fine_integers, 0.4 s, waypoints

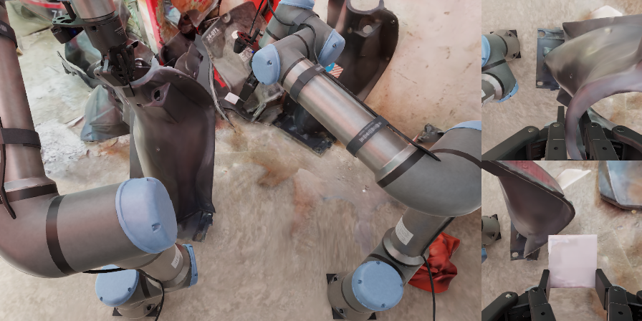R 482 30 409, -18 42 -89, 92 -25 -31, 49. L 378 306 533, -16 -11 -98, 99 -7 -16, 17. Camera -134 40 980, 57 -2 -82, 1 -100 3
48182,2978,40930,-21712,-15582,-1433,4906,37760,30553,53320,-22514,-21199,3022,1683

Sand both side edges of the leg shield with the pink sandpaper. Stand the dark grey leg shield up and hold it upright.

48678,2890,40798,-21686,-15570,-1435,3799,38439,30447,53259,-22534,-21206,3001,30
